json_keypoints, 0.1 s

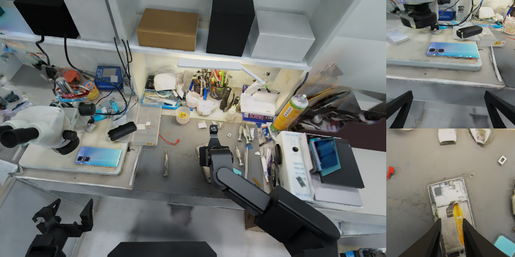R 578 -199 68, 48 2 -88, 5 -100 1, 28. L 394 243 84, 93 -2 -37, -1 -100 2, 99. Base. Camera 270 -92 754, 52 -5 -85, 0 -100 6
{"right": {"points": [520.3, -201.7, 173.8, 576.3, -175.1, 68.3, 578.9, -223.3, 68.5]}, "left": {"points": [282.7, 245.1, 128.9, 393.6, 183.5, 85.6, 394.7, 302.8, 83.1]}, "base": [0.0, 0.0, 0.000]}

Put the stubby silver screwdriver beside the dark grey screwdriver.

{"right": {"points": [520.0, -215.9, 174.6, 575.1, -184.8, 69.6, 579.2, -234.4, 68.9]}, "left": {"points": [282.8, 245.0, 128.9, 393.6, 183.5, 85.5, 394.7, 302.7, 83.0]}}
